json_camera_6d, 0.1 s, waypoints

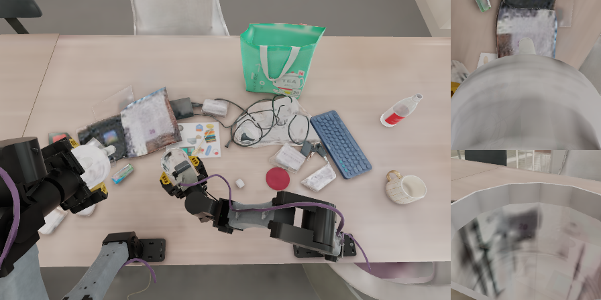R -148 53 756, -55 -71 43, 83 -52 20, 82. L -307 38 528, -6 -26 96, -42 -87 -27, 90. Camera 850, 1 -38 -93
{"right": {"position": [-0.148, 0.053, 0.756], "rotation": [-0.079, -0.472, -0.878, 0.830, -0.519, 0.205], "gripper": 0.082}, "left": {"position": [-0.307, 0.038, 0.528], "rotation": [-0.907, 0.417, 0.056, -0.416, -0.870, -0.266], "gripper": 0.090}}

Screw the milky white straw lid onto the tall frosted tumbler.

{"right": {"position": [-0.148, 0.059, 0.764], "rotation": [-0.097, -0.484, -0.870, 0.825, -0.527, 0.202], "gripper": 0.093}, "left": {"position": [-0.257, 0.056, 0.524], "rotation": [-0.974, 0.147, 0.171, -0.187, -0.951, -0.245], "gripper": 0.083}}
